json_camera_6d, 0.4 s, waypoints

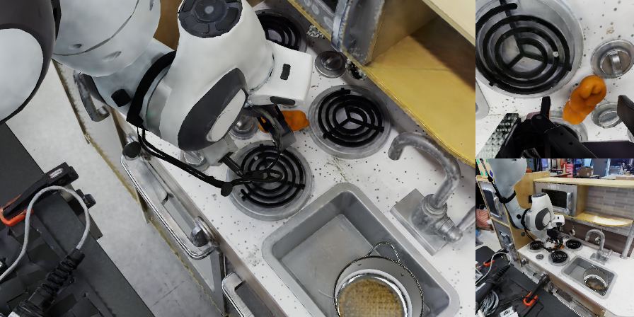R 48 -56 1029, 22 30 93, -51 -78 37, 67. Camera 950, 0 -45 -89
{"arm": {"position": [0.048, -0.056, 1.029], "rotation": [-0.830, 0.557, 0.016, -0.513, -0.776, 0.367], "gripper": 0.067}}

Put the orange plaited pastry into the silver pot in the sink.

{"arm": {"position": [0.048, -0.064, 1.035], "rotation": [-0.752, 0.659, 0.018, -0.611, -0.707, 0.356], "gripper": 0.067}}
